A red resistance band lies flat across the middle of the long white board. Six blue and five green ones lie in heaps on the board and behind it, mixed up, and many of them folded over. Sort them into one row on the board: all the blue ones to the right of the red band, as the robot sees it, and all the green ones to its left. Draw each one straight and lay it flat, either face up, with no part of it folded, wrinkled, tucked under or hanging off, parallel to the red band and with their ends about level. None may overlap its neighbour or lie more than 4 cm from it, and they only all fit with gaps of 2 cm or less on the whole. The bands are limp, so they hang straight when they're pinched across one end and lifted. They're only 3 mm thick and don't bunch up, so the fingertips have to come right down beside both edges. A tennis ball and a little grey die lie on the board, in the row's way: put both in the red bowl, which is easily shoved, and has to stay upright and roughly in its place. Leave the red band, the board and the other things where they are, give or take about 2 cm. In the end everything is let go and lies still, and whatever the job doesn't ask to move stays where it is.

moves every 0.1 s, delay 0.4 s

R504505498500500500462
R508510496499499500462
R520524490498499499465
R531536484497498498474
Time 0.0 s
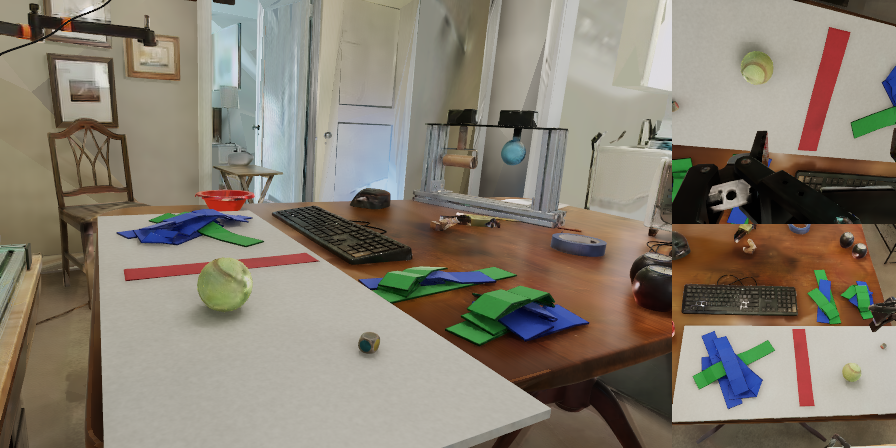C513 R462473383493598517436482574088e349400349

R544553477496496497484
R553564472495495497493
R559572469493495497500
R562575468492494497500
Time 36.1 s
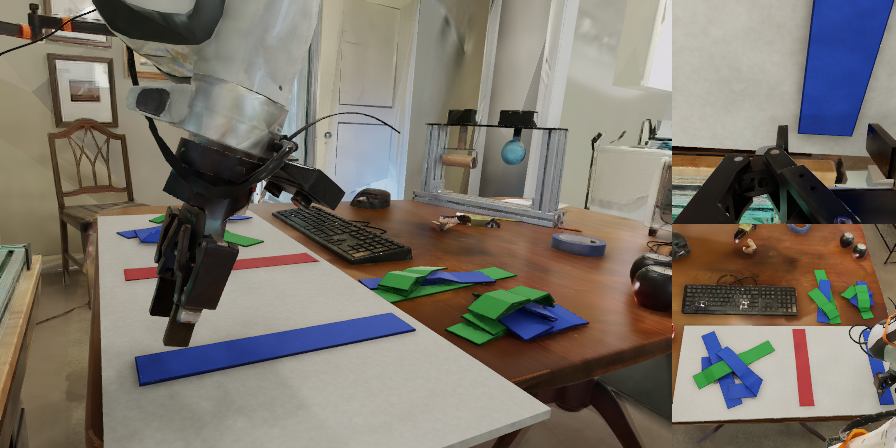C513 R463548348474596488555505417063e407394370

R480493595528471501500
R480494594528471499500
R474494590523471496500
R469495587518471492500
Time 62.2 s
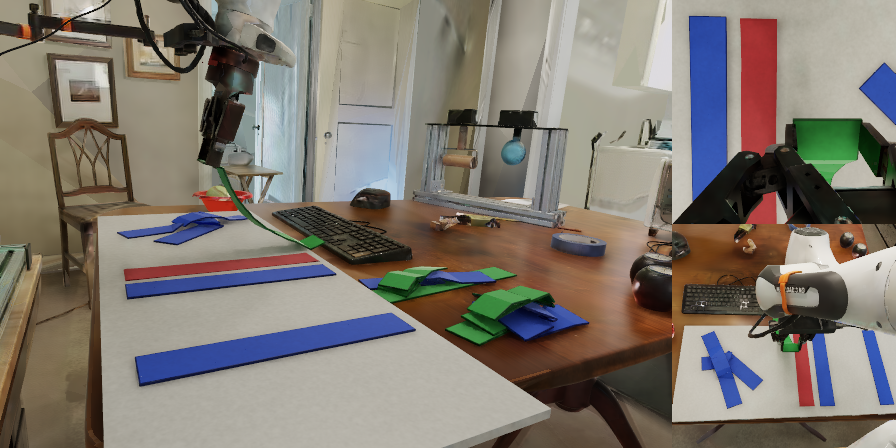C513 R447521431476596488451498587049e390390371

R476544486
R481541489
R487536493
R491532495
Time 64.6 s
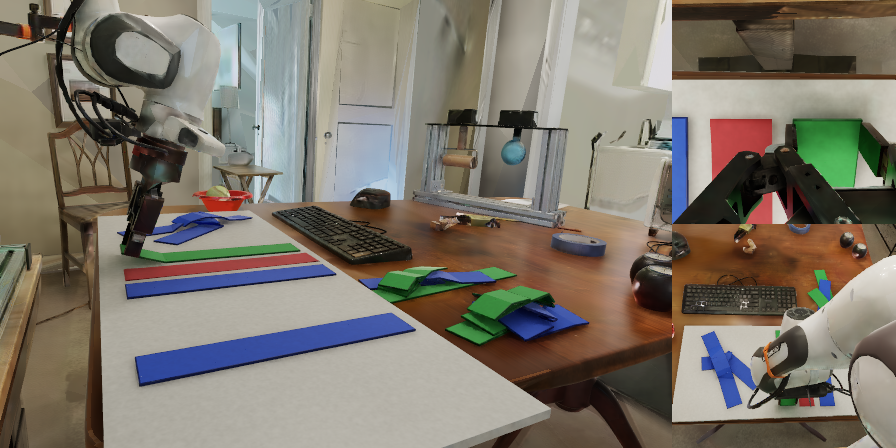C513 R422553419473595485452500588049e395392384

hold
hold
R498499499
R498499499
R498499499
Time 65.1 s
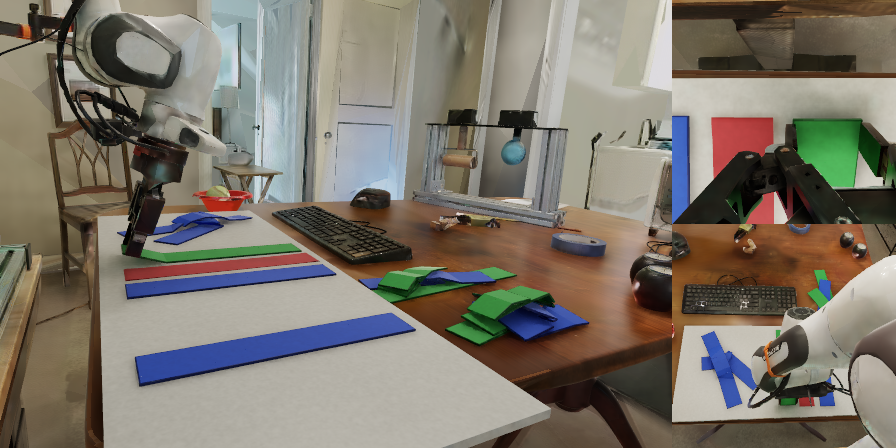C513 R423553418472595485452500588049e395392384

R498499499
R498499499
R498499499
hold
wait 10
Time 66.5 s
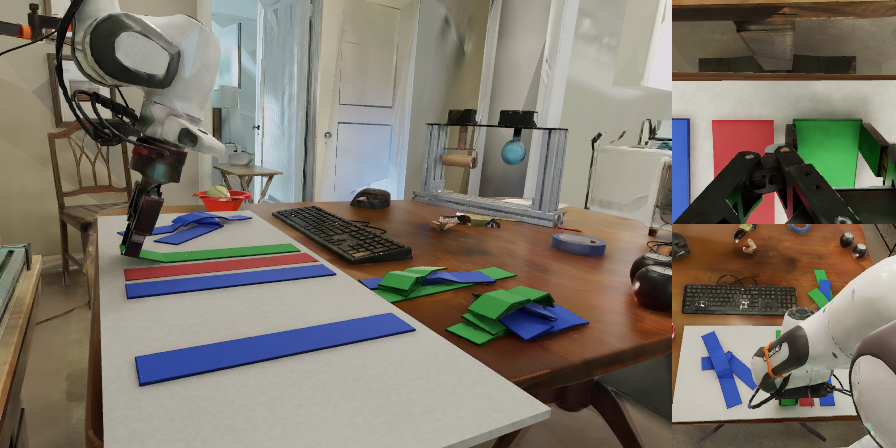C513 R422553418472595485452500588049e395392383

hold
R501500500500500500514
R501500500500500500509
R501500500500500500509
hold
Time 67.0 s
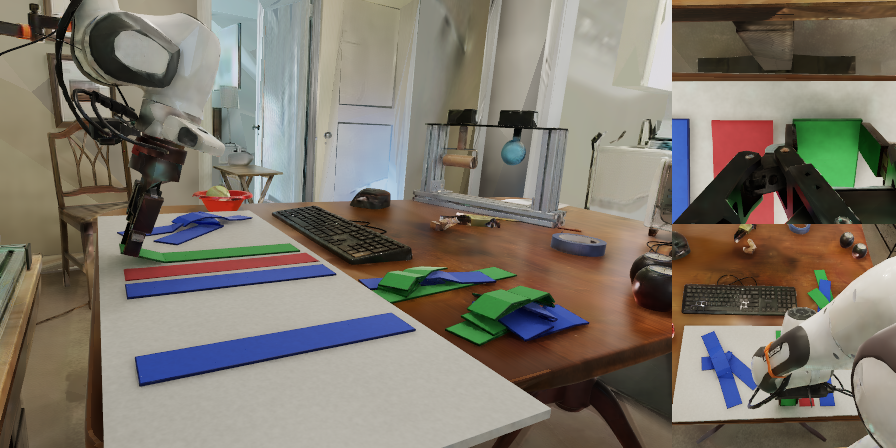C513 R422553418472595485452499588049e395392383

R501495500
R501490500
R499480506501498498500
R497473511502497496500
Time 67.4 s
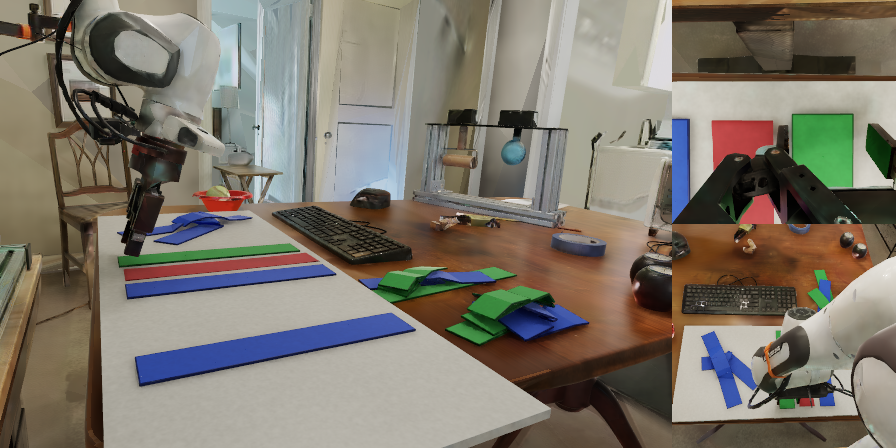C513 R422553418472595485452499588059e395392383

R490469526505494493513
R482468538507492491513
R471477556509488488510
R463485569510486486500
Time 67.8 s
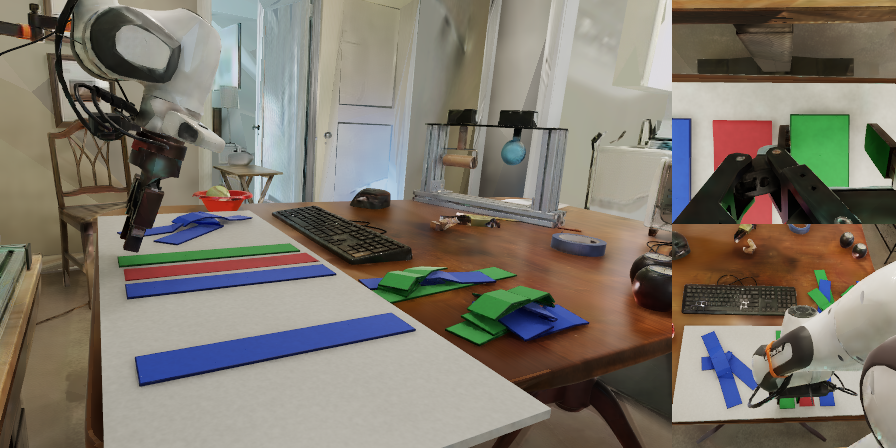C513 R422550419472595486451499587058e393391380

R461498574510485485500
R462509573509486486500
R470523559507489489500
R479534548505492491500
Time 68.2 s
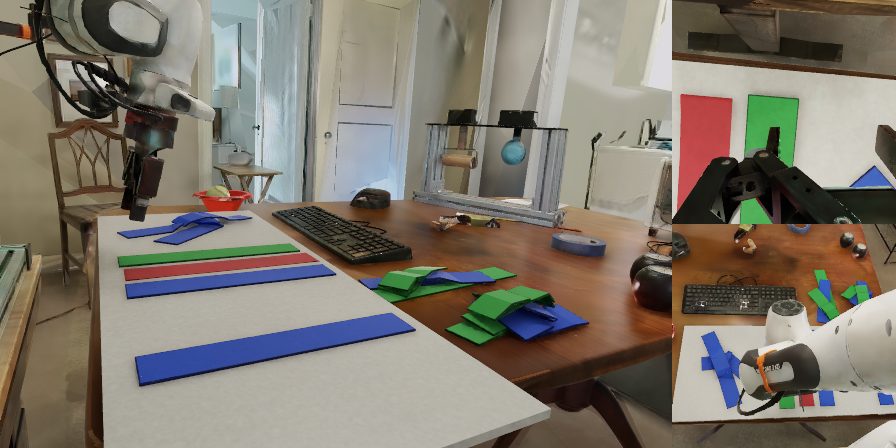C513 R418542431481598490443497582071e386390372

R489543533503495495500
R494548523501497498500
R496545516
R497539513
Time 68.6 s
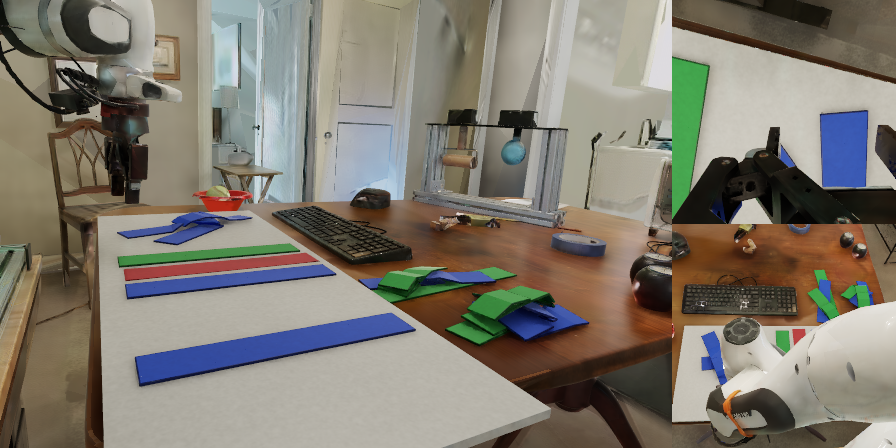C513 R407541450496600499431499572071e383390377

R498529511
R499521510
R500514510
R500510509
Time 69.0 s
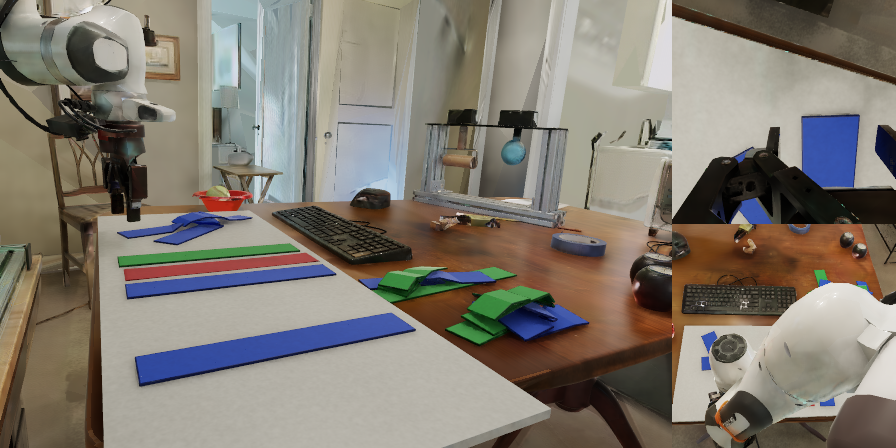C513 R405551454499600500429500570071e388392391

R500508508
R500508507
R500508507
R499508506
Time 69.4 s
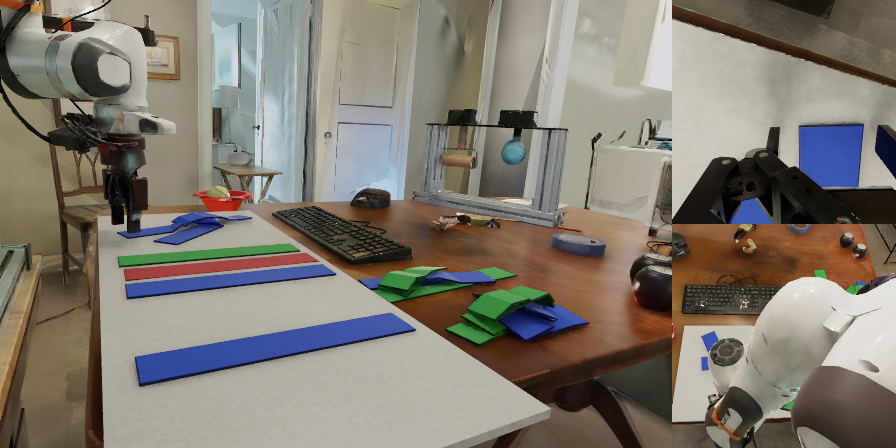C513 R405555455499600499428500570071e390394397

R499507504
R499504503
R499501501
hold
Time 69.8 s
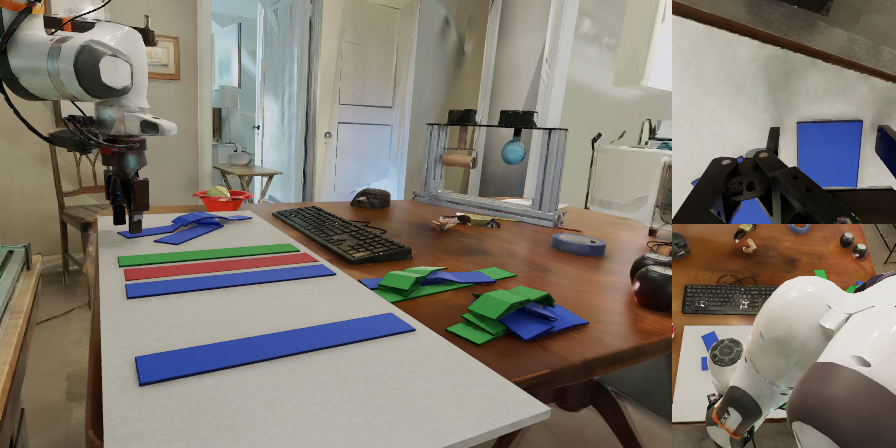C513 R405556456499600500428500570071e390395398

R500498500
R500498499
R500498499
R500498499
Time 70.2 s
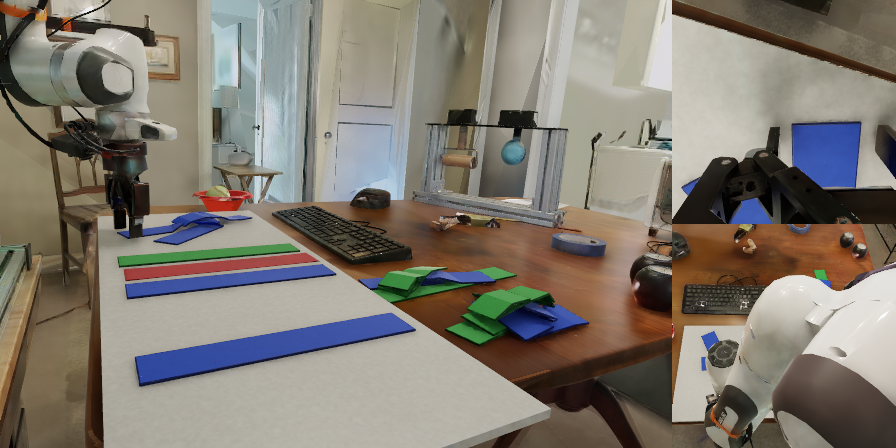C513 R405558457499600500428500570071e391396401

R500498499
R500498499
R500498499
R500498499
R500498499
R500498499
R500498499
R500499499
R500499498
R499500498
R499500498
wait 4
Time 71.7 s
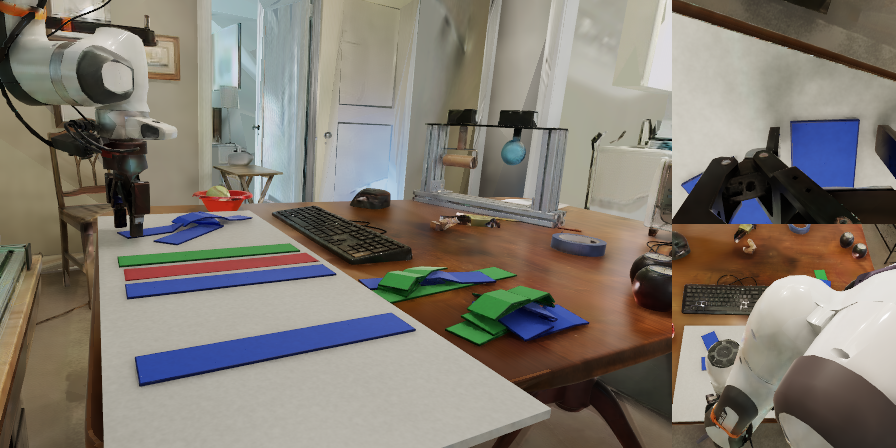C513 R405557457500600500428499570071e391396401

R500502500
R500504500
R500504500
R500504500
R500504500500500500465
R501504501500501500465
R501503501500501500468
R500502501500500500477
R500502502500500500486
R500502502500500500487
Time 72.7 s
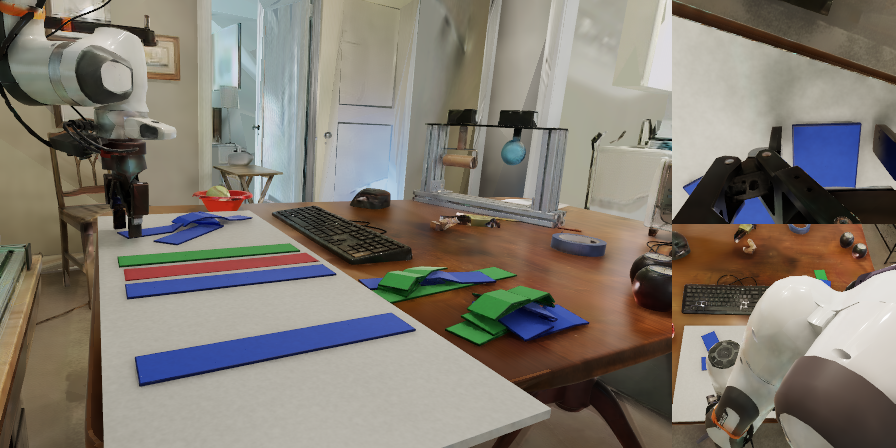C513 R404557456500600500428500570063e391395401

R500502502500500500487
R500502502
R500502502
R500502502
R500502502
R500502502
R500499502
R500496502
R502487504
R504478506
R508463509
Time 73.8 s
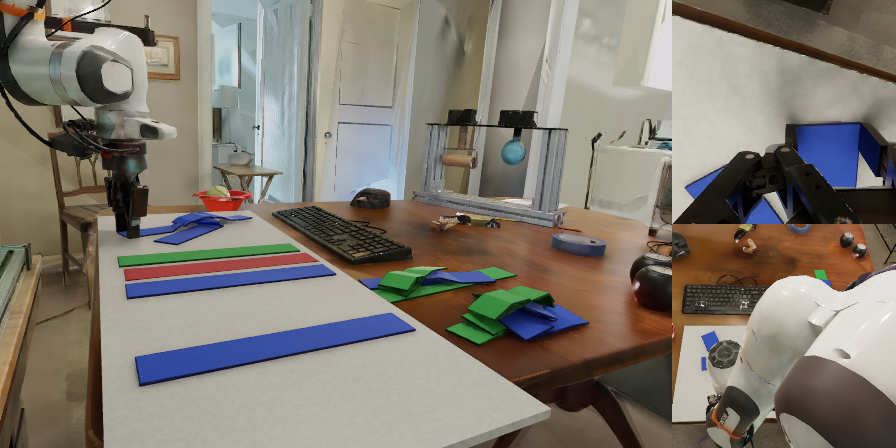C513 R405557456500600500429500570049e391395400

R511450510
R515434512
R518423512
R521412514
R524405514500500501490
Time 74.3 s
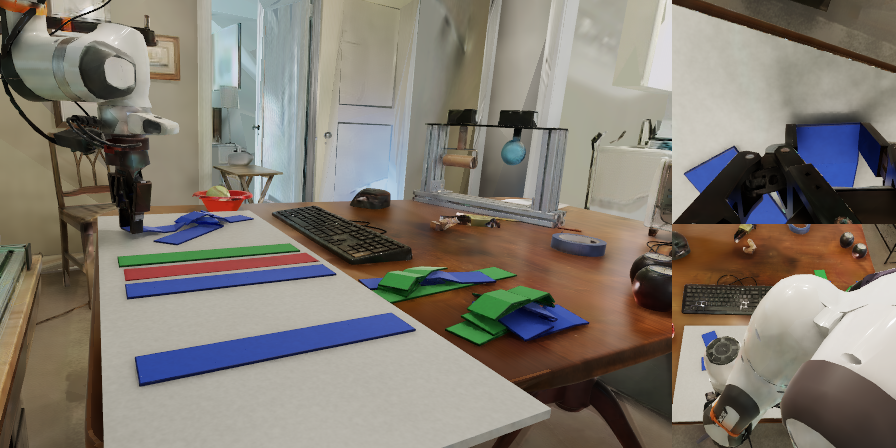C513 R406554459500600500429500570049e390394397

R526400515
R526399516
R526401515
R526404515499500503490
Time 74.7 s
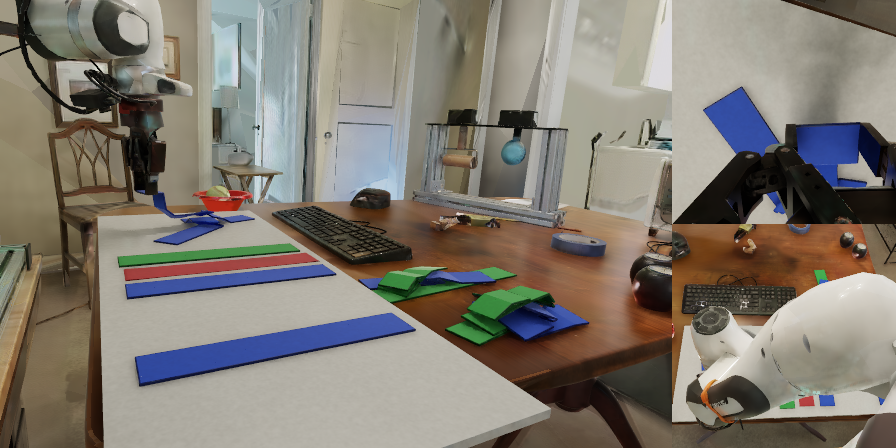C513 R411535465501600500429501571049e385391383

R530413509499500503490
R534421504499500504490
R540433494498501504490
R545442487498501504490
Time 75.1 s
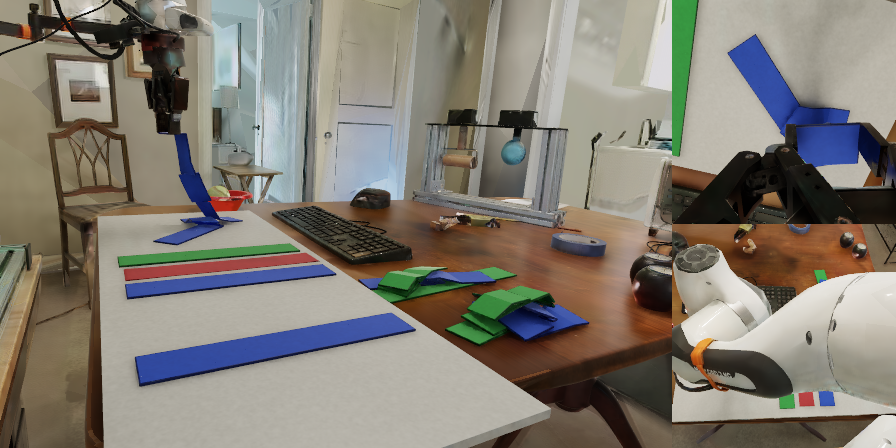C513 R420507472503600501431501572049e382390370

R551454477498501503490
R556463470498502503490
R563475460498502503490
R568484453498503502490
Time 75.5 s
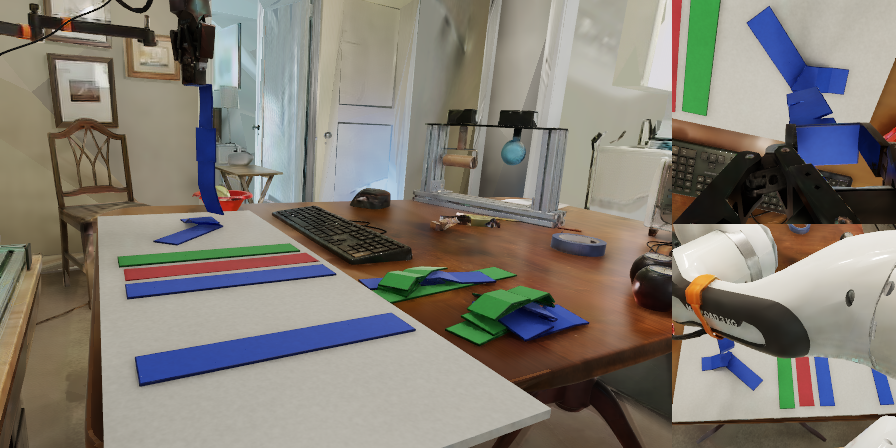C513 R432485475502600501433501575049e381390367

R572491447498503502490
R573495444498504502490
R573496444498504503490
R573496445498503503490
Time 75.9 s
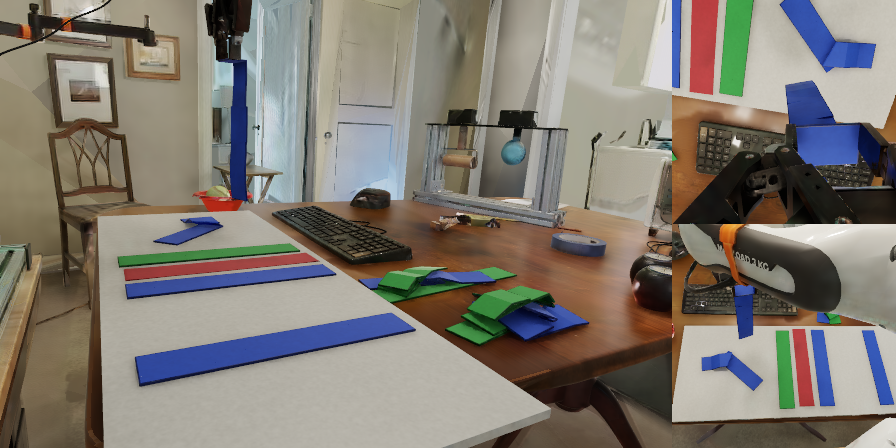C513 R451475467502600502438499578049e383390367

R574496446499503502490
R575496447499503502490
R573498450499503502490
R571500453500503503490
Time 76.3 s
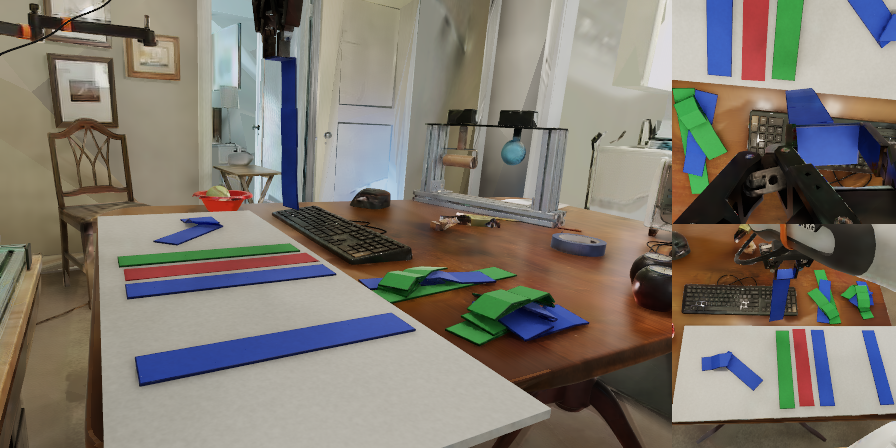C513 R476476450502600502444500583049e387390368

R564507460501503503490
R558513466501502503490
R547521472501501503490
R540526478502501503490
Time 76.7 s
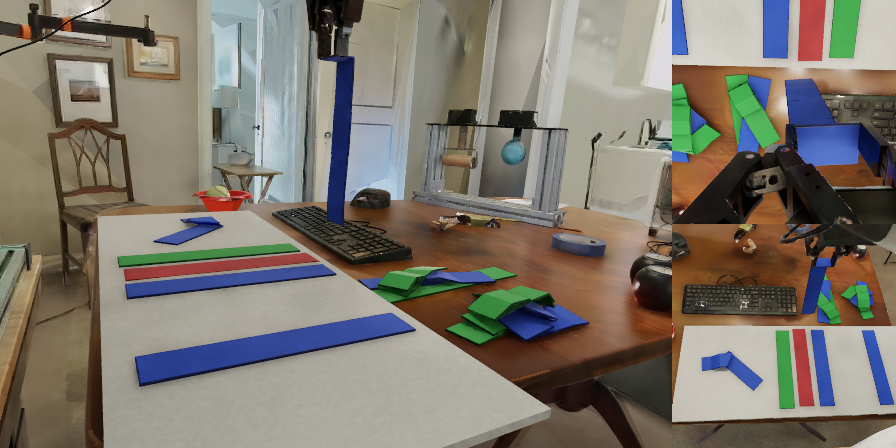C513 R499477432502600500450501587049e394391373

R525530482503500502490
R514532484503499502490
R496532486504498502490
R481532487504498502490
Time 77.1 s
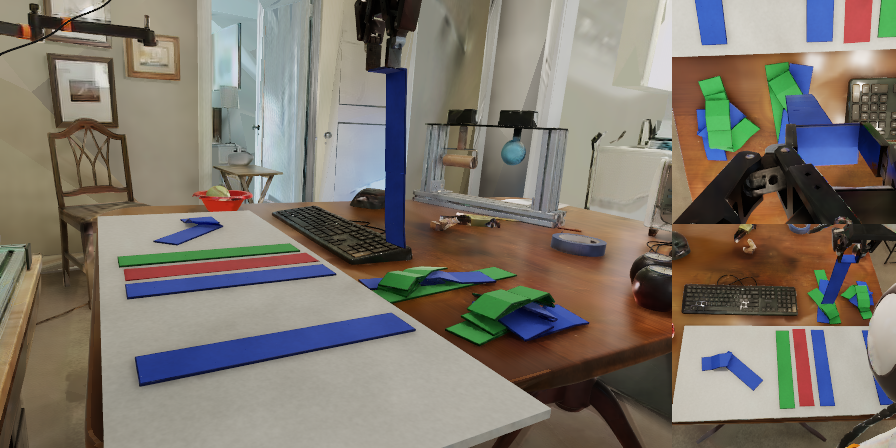C513 R516483419501600498455502589049e403393380

R464529485504498503490
R452525482504497503490
R440517477503497504490
R432511473503497505490
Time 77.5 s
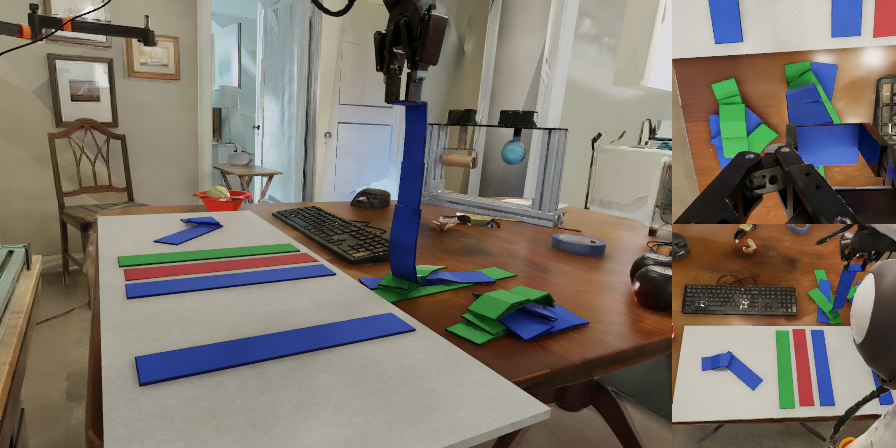C513 R521494412500600496457504590049e408396384

R426509471502498506490
R423510471502499507490
R421516470501499508490
R420521470500499509490
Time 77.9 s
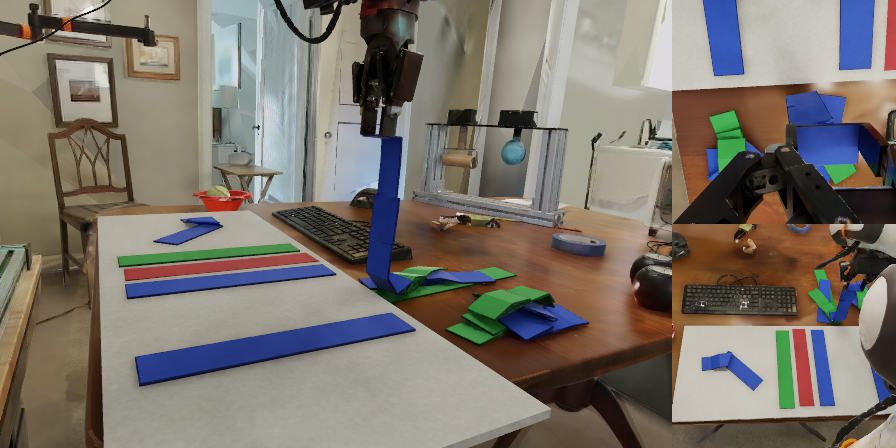C513 R511505406496600494457504590049e406394381

R422528470500500509490
R424532471499500509490
R430537472500500508490
R434541474500500506490
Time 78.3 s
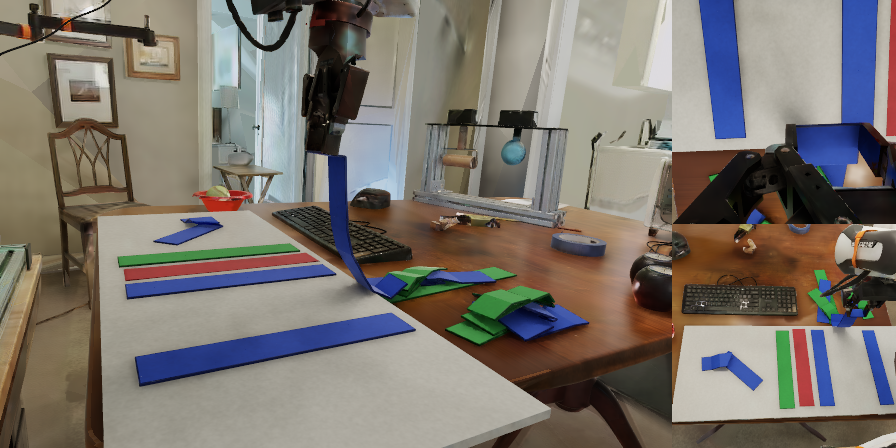C513 R492511396488599491456503590049e398392372

R440543476501500505490
R444543478501500504490e491499495
R451541481501500503490
R457540483
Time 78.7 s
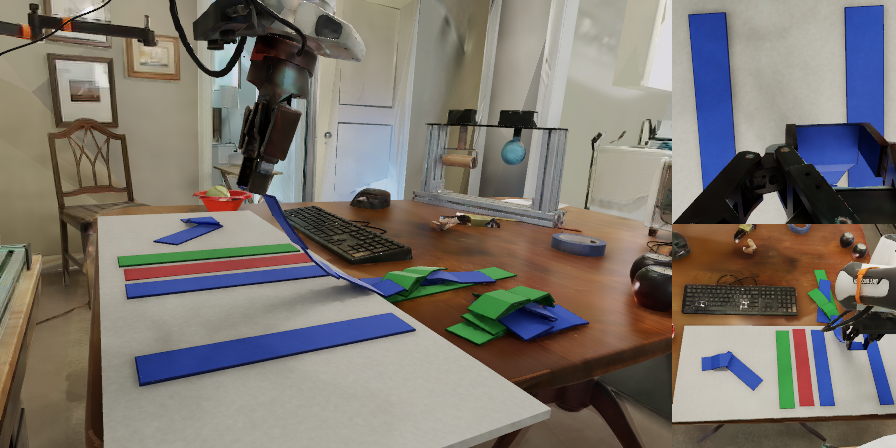C513 R472524386477596486456502590049e393391367

R465537486
R470534488
R476528490
R481524490
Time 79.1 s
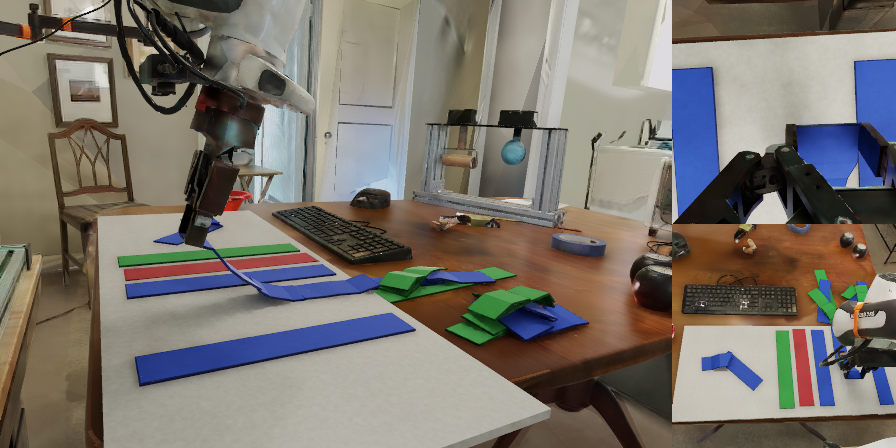C513 R457538379473595486457501590049e393391366

R487518492
R490514493
R493509494
R495505495
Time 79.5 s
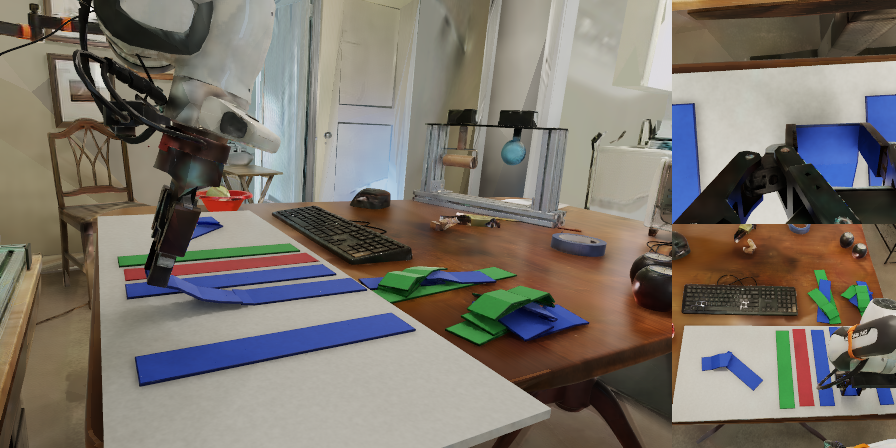C513 R448548375473595485457501590049e397391369

R496502496
R497500497503499501490
R497499498503499501490
R497499498503499501490
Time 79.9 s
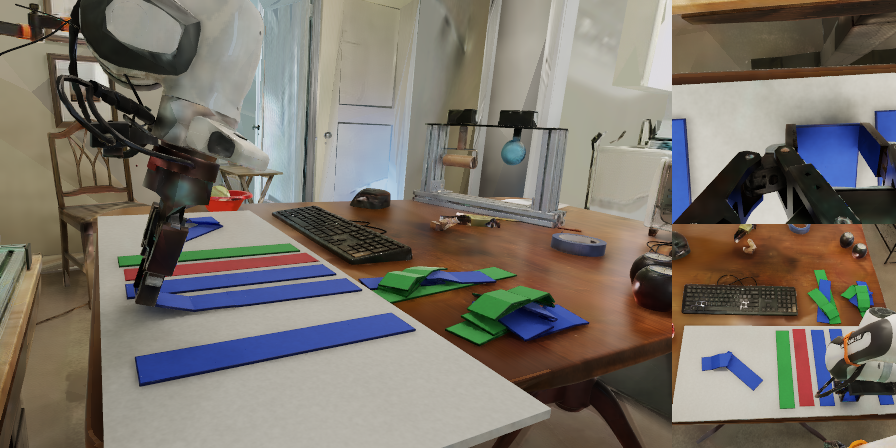C513 R446553374473595484456502590049e400392372

R497499499
R497499501
R498499503
R499498504
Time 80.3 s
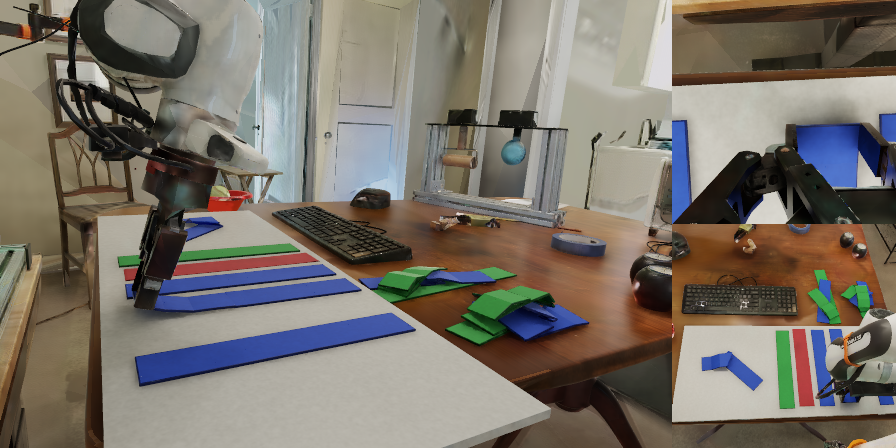C513 R446554373473595484456502590049e401392372

R499498504
R499498504
R500498503
R500498502
